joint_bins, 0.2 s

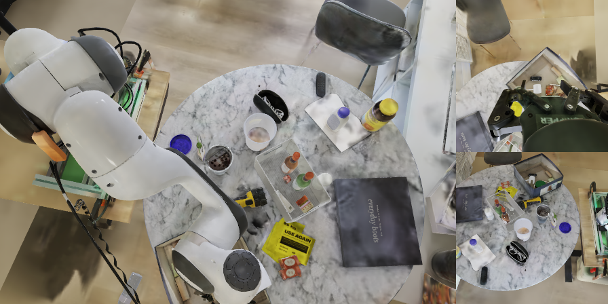R joints -30 23 -8 -105 -19 137 -105, 510 -451 263, -6 -33 -94, -99 16 0, 88. Camera 498 -303 1166, -5 28 -96, 98 19 0

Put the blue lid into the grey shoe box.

131 117 131 119 130 125 132 255
